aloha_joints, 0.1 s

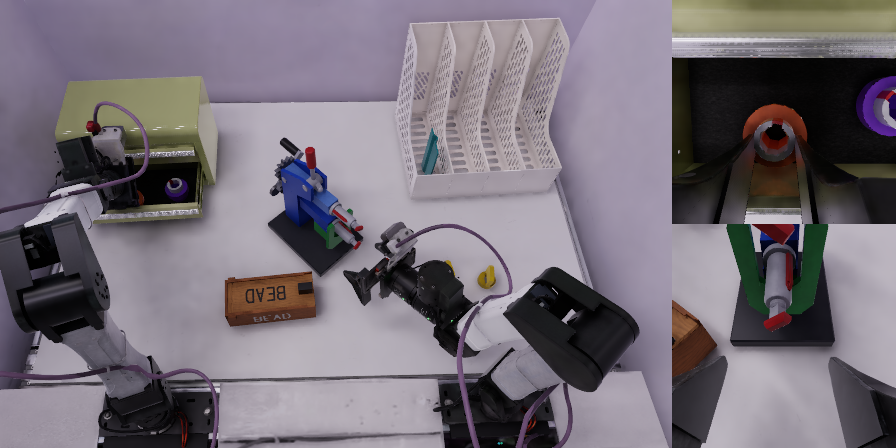R joints 40 84 9 65 -2 0, 262 -74 84, 73 66 -18, 67 -74 -1, 86. L joints 18 102 65 -9 10 10, 434 419 72, 68 3 -73, 5 -100 0, 31. Camera -165 16 952, 51 -4 -86, -4 -100 2
[0.309, 1.789, 1.129, -0.164, 0.172, 0.183, 0.36, 0.700, 1.472, 0.161, 1.134, -0.028, 0.002, 0.99]

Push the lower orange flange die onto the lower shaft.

[0.310, 1.710, 1.123, -0.168, 0.172, 0.184, 0.19, 0.700, 1.472, 0.161, 1.134, -0.028, 0.002, 1.00]
